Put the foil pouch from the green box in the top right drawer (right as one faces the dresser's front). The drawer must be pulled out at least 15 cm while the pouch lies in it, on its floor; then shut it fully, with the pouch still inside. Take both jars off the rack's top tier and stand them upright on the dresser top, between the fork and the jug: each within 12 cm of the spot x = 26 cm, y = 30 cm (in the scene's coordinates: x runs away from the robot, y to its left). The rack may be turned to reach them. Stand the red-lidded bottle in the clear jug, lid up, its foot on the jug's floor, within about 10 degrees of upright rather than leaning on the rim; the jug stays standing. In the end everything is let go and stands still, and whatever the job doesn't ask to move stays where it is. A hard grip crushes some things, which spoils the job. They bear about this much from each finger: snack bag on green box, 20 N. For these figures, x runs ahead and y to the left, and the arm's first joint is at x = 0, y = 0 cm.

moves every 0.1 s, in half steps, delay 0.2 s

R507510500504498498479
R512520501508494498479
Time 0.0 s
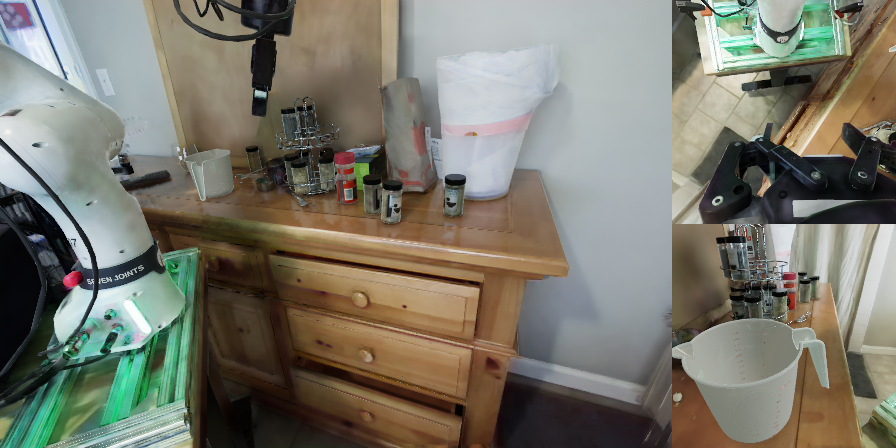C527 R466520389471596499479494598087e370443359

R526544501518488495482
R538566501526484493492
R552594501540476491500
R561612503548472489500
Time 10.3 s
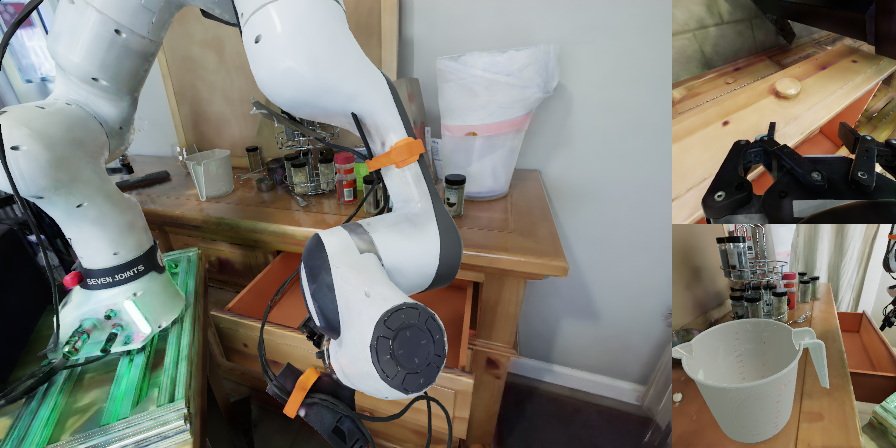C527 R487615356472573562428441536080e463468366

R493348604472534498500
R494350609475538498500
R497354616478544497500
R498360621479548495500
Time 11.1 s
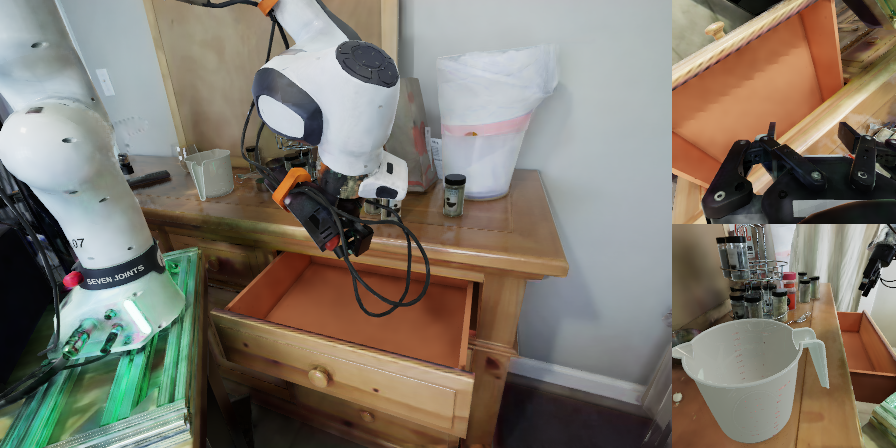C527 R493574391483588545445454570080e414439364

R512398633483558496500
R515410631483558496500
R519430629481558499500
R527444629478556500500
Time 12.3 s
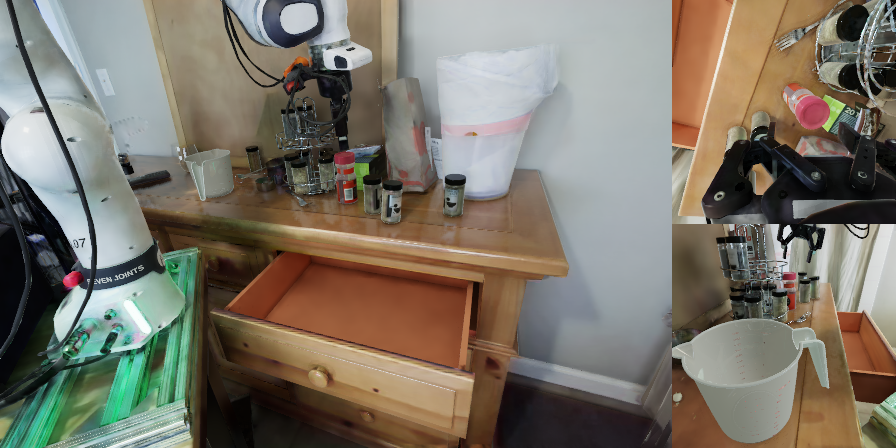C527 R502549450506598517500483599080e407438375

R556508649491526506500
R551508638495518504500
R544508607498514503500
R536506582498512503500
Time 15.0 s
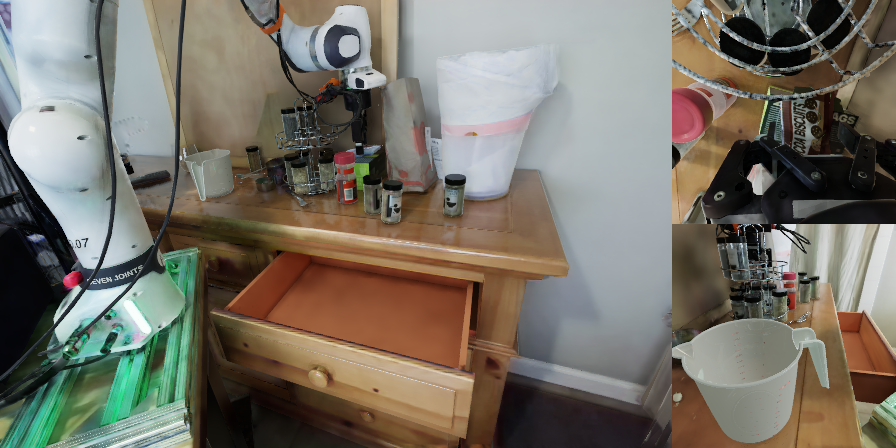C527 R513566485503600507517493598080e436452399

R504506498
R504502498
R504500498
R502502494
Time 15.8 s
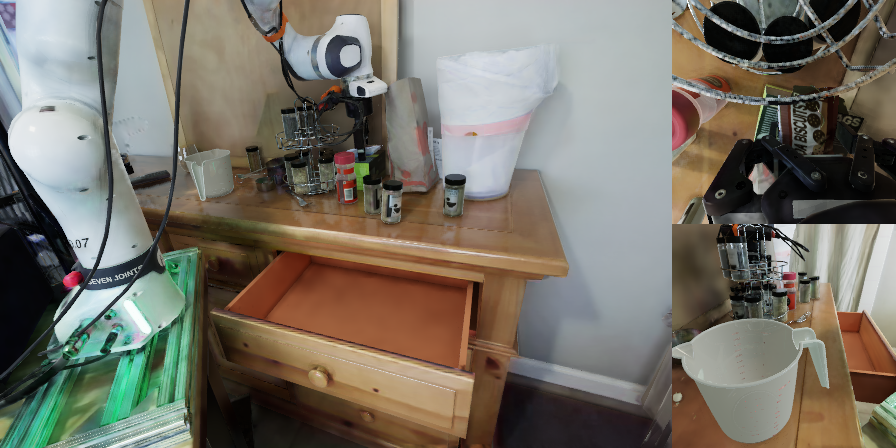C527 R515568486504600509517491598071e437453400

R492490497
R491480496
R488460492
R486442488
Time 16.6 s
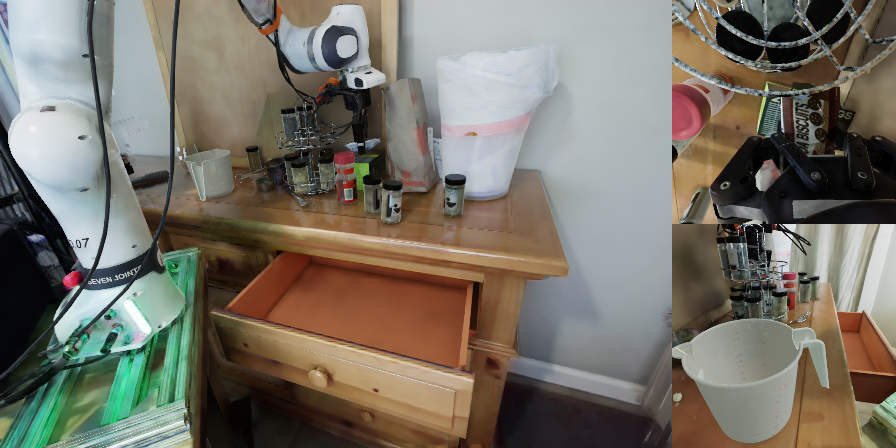C527 R514561484507599509517490598061e433449396

R491440381498498506500
R508434373500496507500
R521436384501496506500
R525440399501496506500
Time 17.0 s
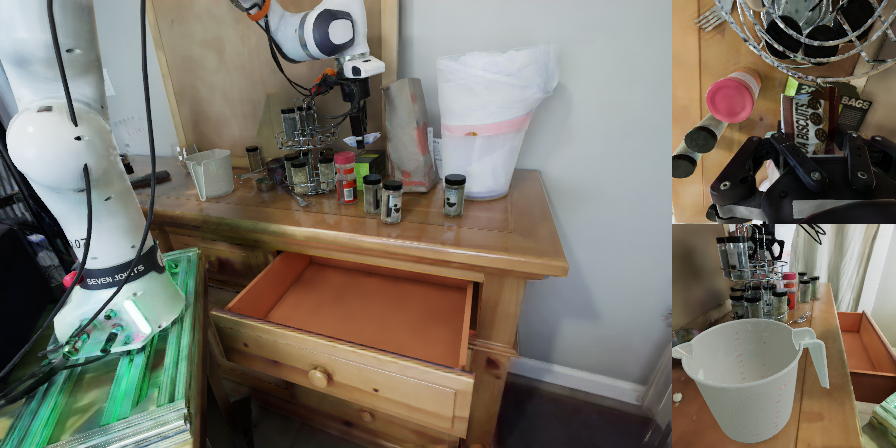C527 R514555472507599508518491598061e428445391

R517452425501496506500
R510462446501496506500
R500476471503496507500
R493484488503496507500
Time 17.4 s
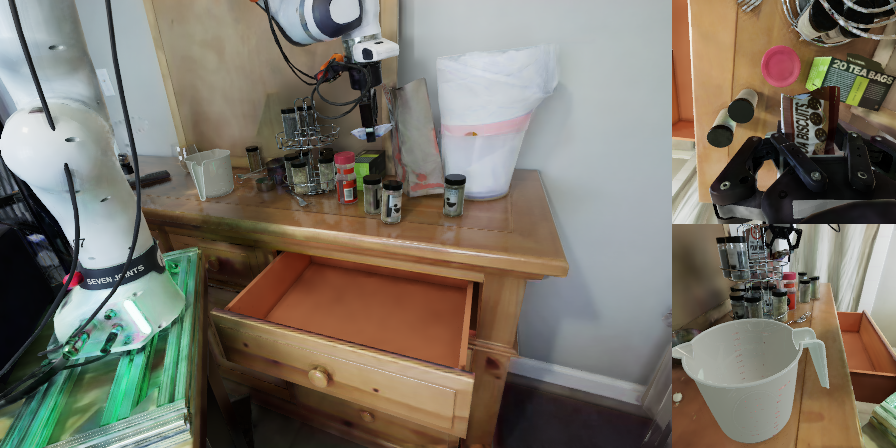C527 R520548457508599508518491598061e423442384

R491488496502496508500
R489490498502496508500
R489488498501496506500
R491488499501496506500
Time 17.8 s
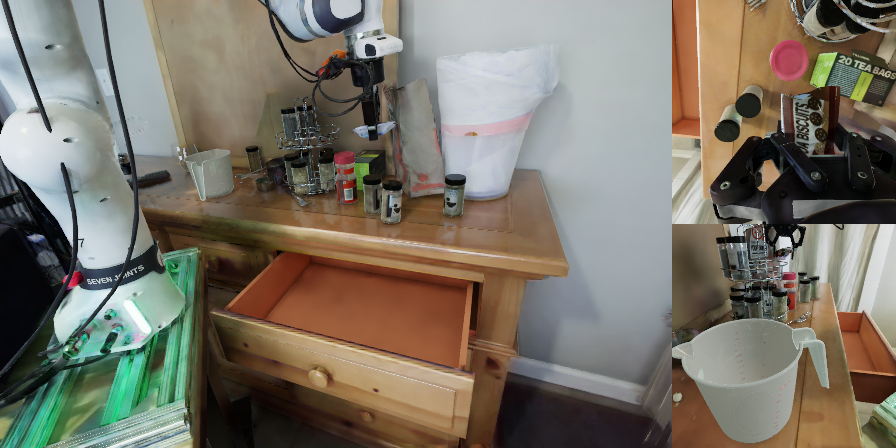C527 R520547454507599508518491598061e422441383

R494488498501496506500
R497490501
R501492503
R504496505
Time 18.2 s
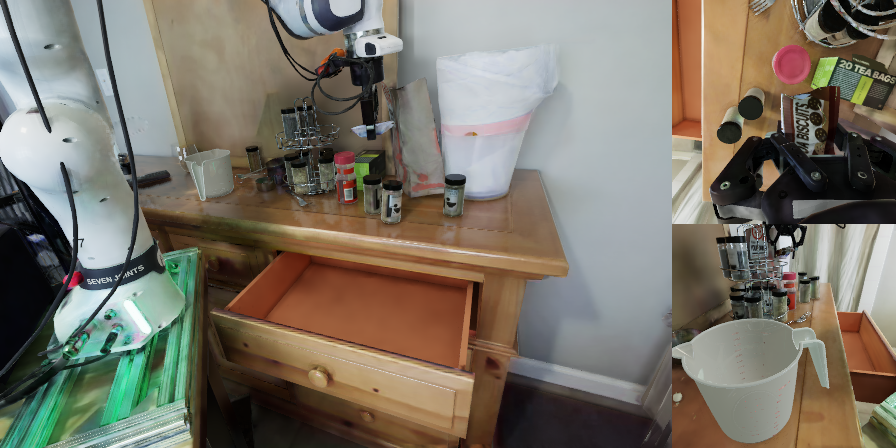C527 R519546453505600508517491598061e422441383

R503500507
R504502505
R502504504
R503504502
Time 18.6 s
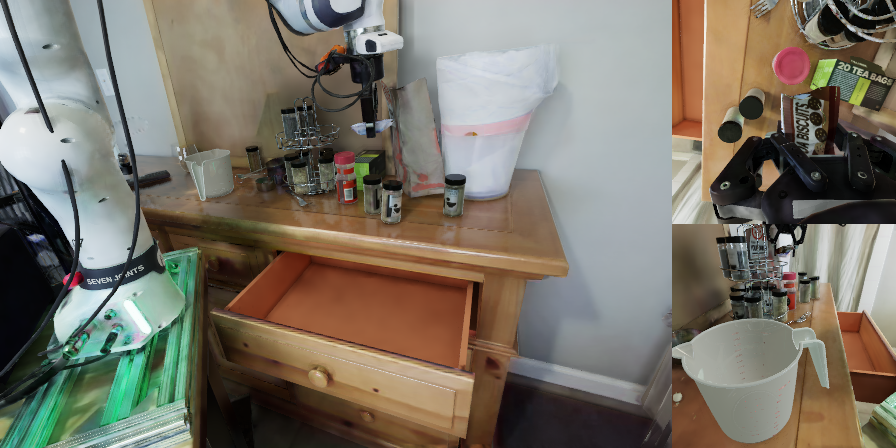C527 R519545454504600509516491598061e421441383

R504504501
R504504501
R503504502
R503504502
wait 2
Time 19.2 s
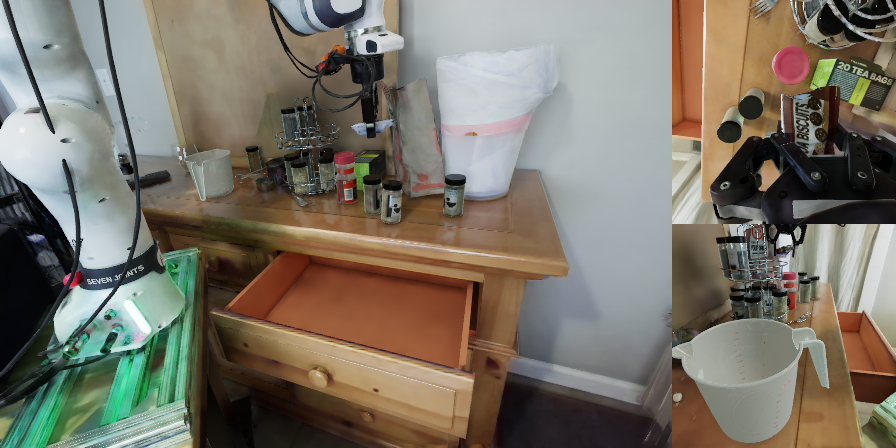C527 R519545454504600509516491598061e422441383

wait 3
R497500486500502500500
R496504473
R491508441502506501500
R487512412503508502500
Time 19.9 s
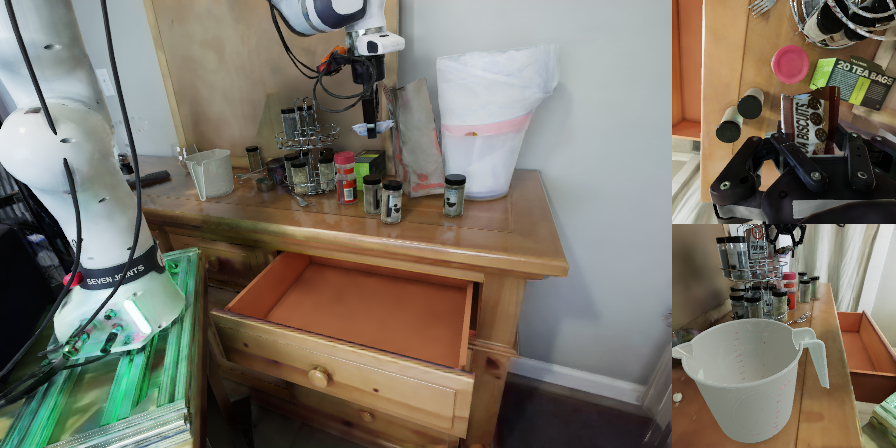C527 R519546454504600509517491598061e422441383

R478518372507510504500
R471518346508510503500
R466520325509510501500
R462520320510512499500
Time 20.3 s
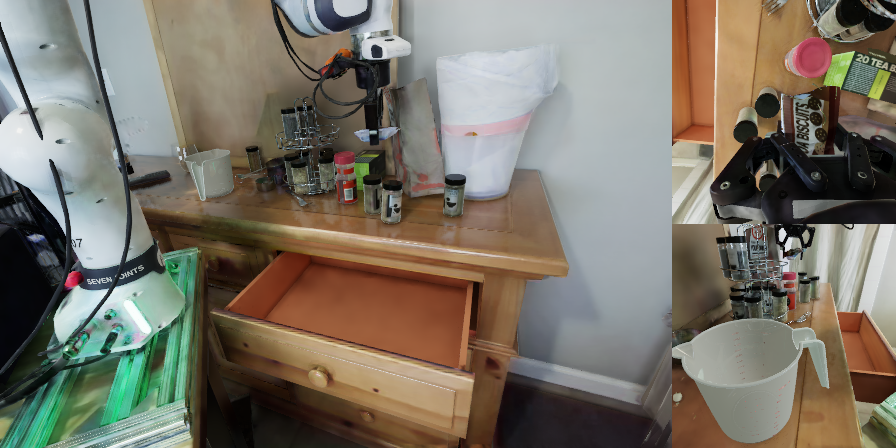C527 R520549440500600509522491597061e420440379

R458522320513512499500
R458524322513512499500
R459528325511512498500
R463532330511512498500
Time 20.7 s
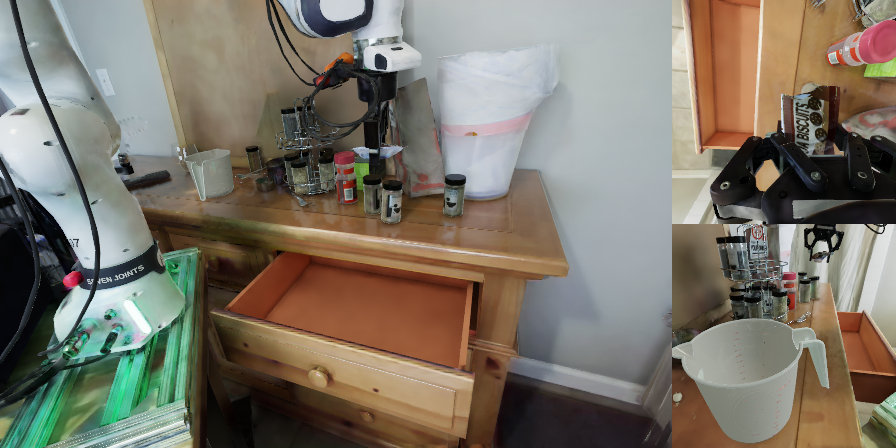C527 R517552413497599513529488595061e413438372

R472554351511512498500
R483576371510512499500
R500614406508510498500
R515644435506508499500
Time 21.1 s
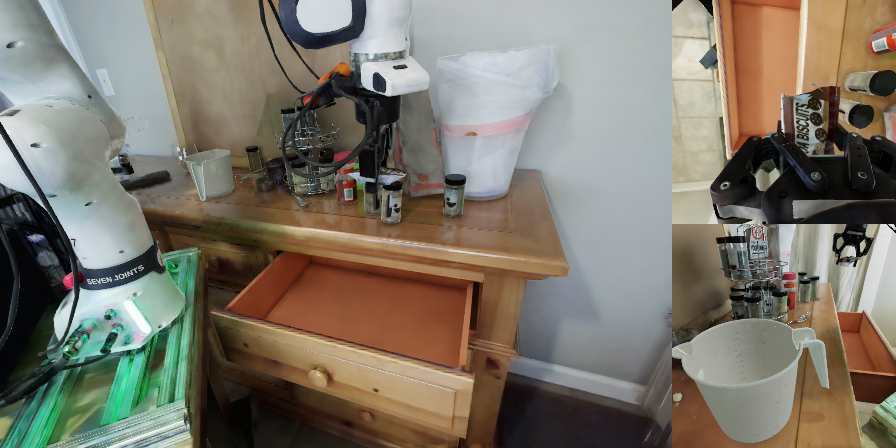C527 R515557391496598518536485592061e411438368

R524672461503506499500
R529688471500504500500
R526694479
R526692483498502499500
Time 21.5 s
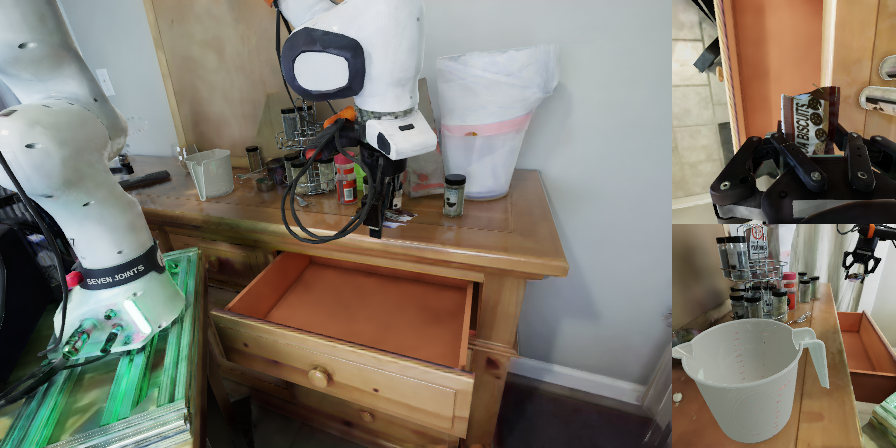C527 R516575381496597523540481589061e422440369

R524690490
R522688493
R520682492
R517676492
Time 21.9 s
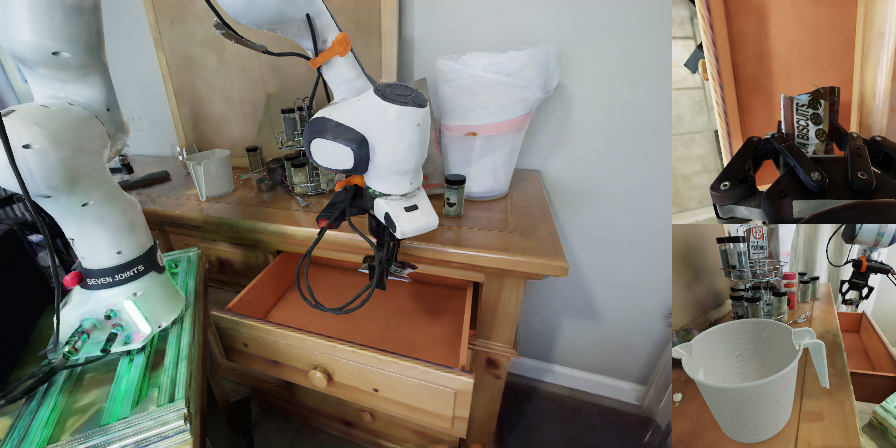C527 R517605380495597524542480589061e446452374

R517662490
R516652487496498495500
R517630485496500495500
R516614484496500495500
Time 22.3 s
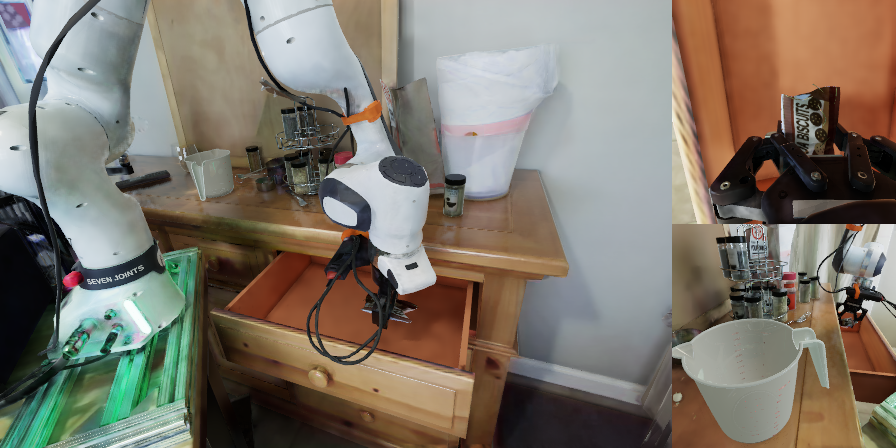C527 R517627381495597524542481589061e461465375

R514586486496500495500
R513564487496500495500
R512536486494498494500
R510518485494498494500
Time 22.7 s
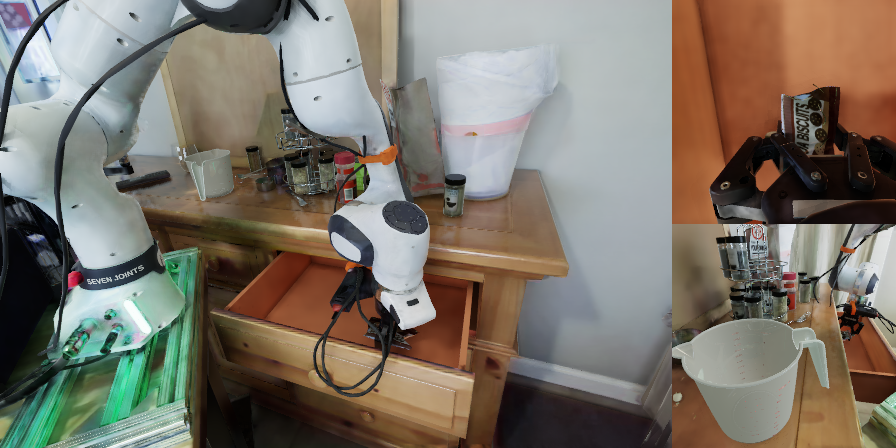C527 R518645381494597524542481588061e471479372

R507504486494498494500
R505500486496500495500
R503498485496500495500
R501498484496500495500
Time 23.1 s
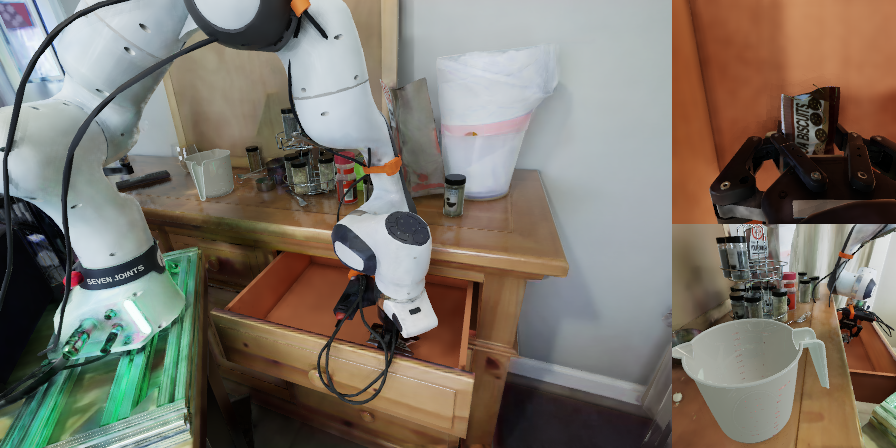C527 R519647381495597524542480589061e473482372

R497498486495498497513
R494500491497498498513
R492500494498500499511
R491500499
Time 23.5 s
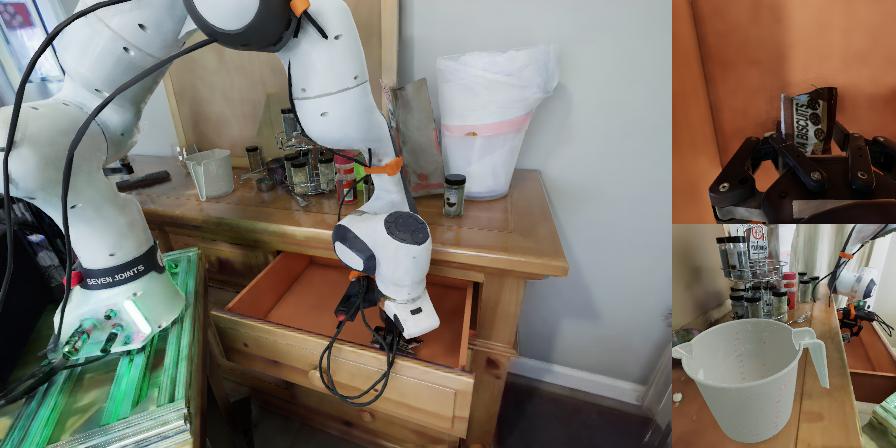C527 R520647380497597523541481589073e473482371

R491498499
R496498499
hold
R500496500
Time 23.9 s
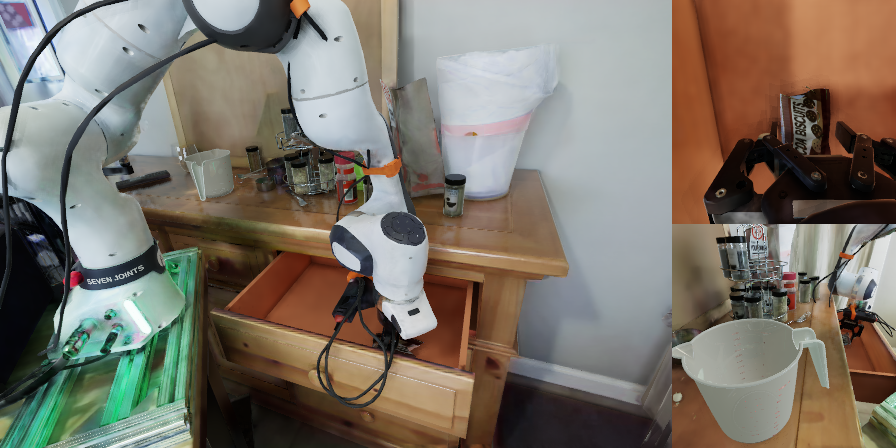C527 R519647379497597522542481589074e473482371

R502496501
R500496500
R500496500
R500496500
R500496500
R500496500
R502496501
R500484500
R499472502
R497442501
R496416502
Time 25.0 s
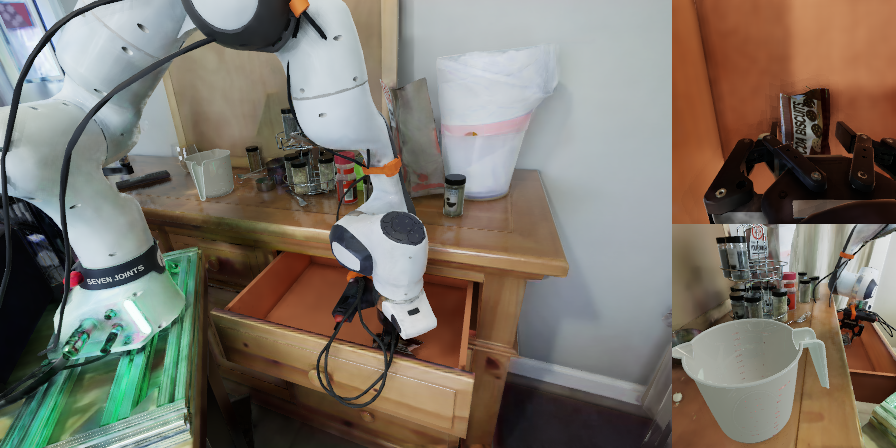C527 R520646379497597522542481589074e472481371

R493380503
R491352503
R484332502498500506460
R479322498498500506460
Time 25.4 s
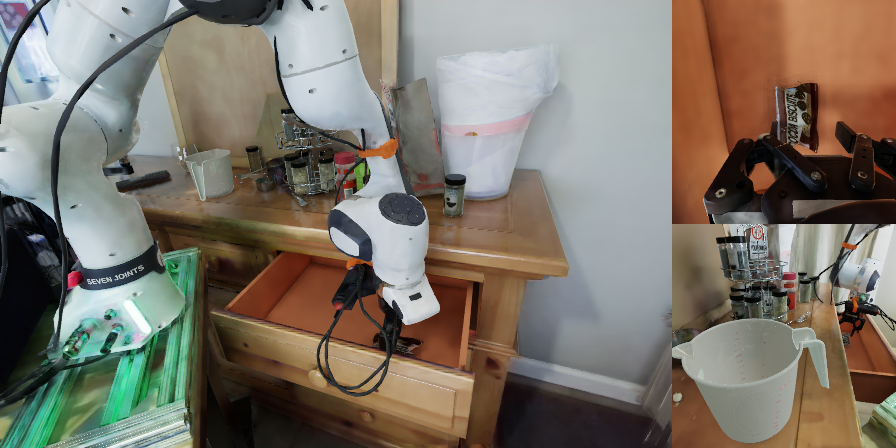C527 R521634379500597523540480589074e465471372

R466340489500500507460
R457362478504498508460
R439406454509492508460
R428442432513486509460
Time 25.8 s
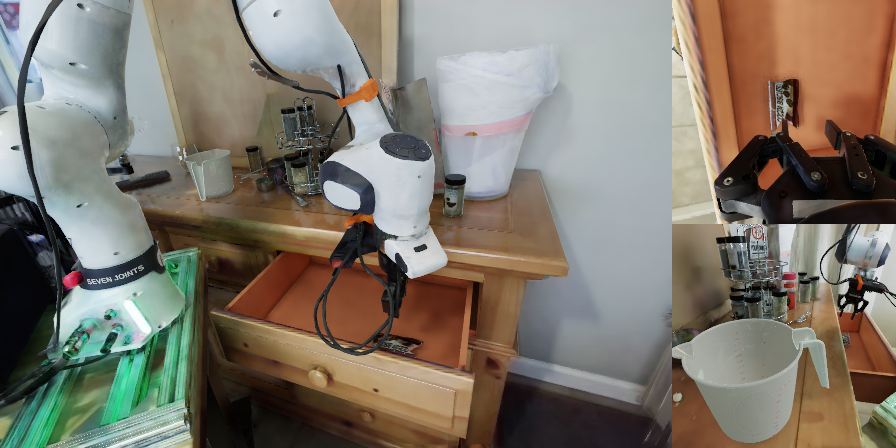C527 R521610378500597523539479590041e452456373

R409472405518476510468
R401488385523468508478
R395498376526462508488
R395502374530460506500
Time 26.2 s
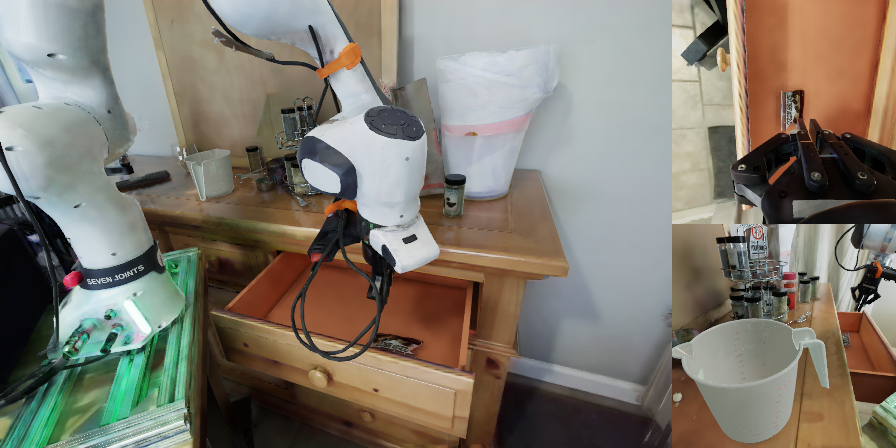C527 R510604366495595531531473591001e443450367

R396526394530458506500
R399552413533456505500
R403592440532454507500
R408626455532452510500
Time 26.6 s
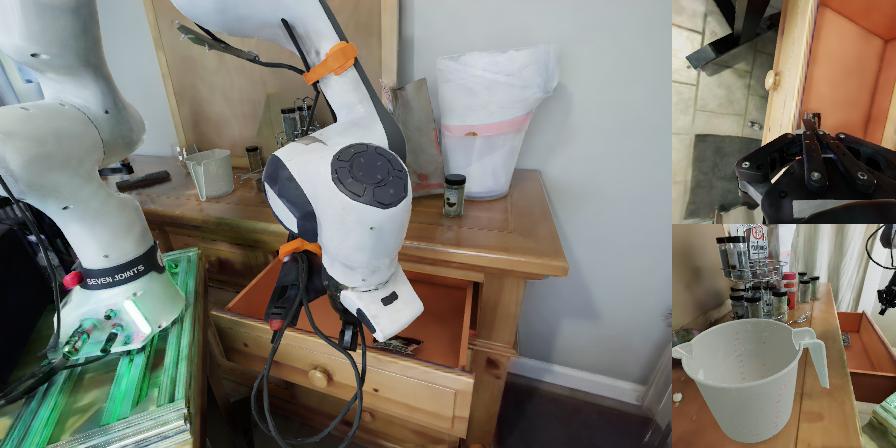C527 R494605349488589543514458590000e444451357

R421636464529454510500
R432638469529456510500
R458624484523466508500
R479610495519474508500
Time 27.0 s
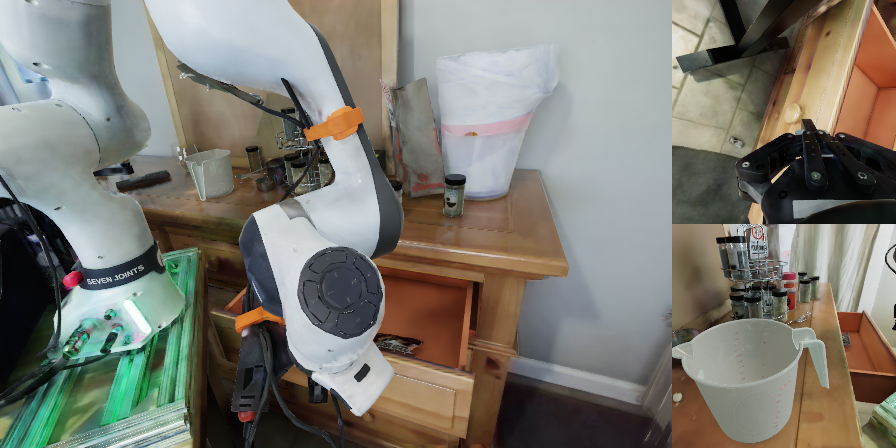C527 R479620345476582552496446584000e452460349

R502586508513484506500
R514568514507490504500
R523544520504494505500
R527528521
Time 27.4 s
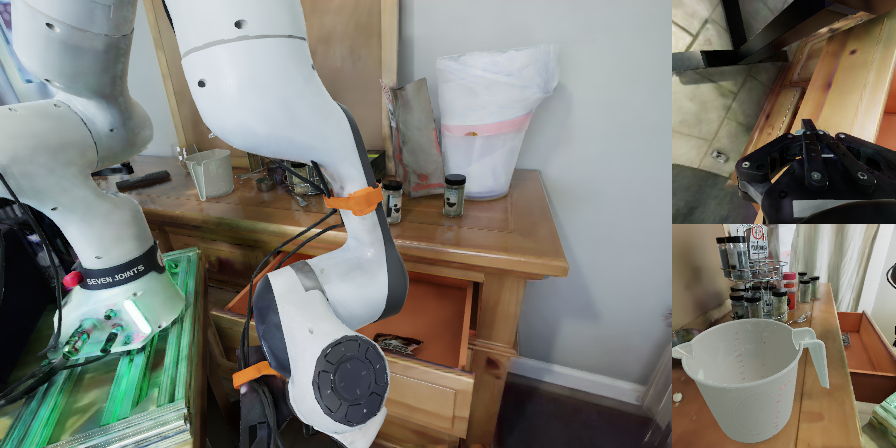C527 R475633347470577556489439579000e461471343

R533518534
R536512546
R544512571
R555512597497502505500
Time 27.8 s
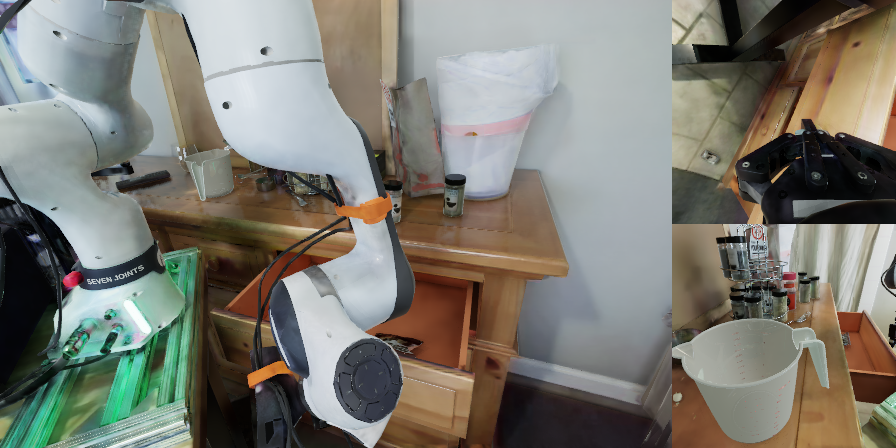C527 R477635351469576557487438577000e463474344

R564512623495502504500
R569512638495502504500
R570512643494504506500
R570512643494504506500
